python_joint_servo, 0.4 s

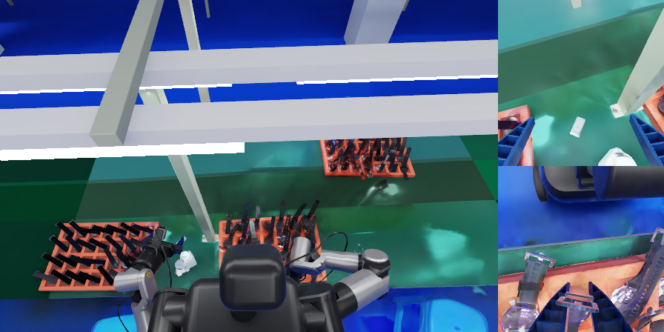R joints -38 -64 68 -128 125 -71 -14, 181 -180 50, -12 10 -99, 6 99 10, 19. L joints 16 15 36 -142 -125 -78 -62, 337 326 234, 78 -20 -59, -27 -96 -3, 102. Camera -85 -31 1409, 55 0 -84, -3 -100 -2
right.servo_j([-0.663, -1.121, 1.185, -2.238, 2.183, -1.244, -0.247])
right.gripper.move(0.019)
left.servo_j([0.286, 0.270, 0.630, -2.473, -2.176, -1.353, -1.091])
left.gripper.move(0.102)

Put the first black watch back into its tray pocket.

right.gripper.move(0.038)
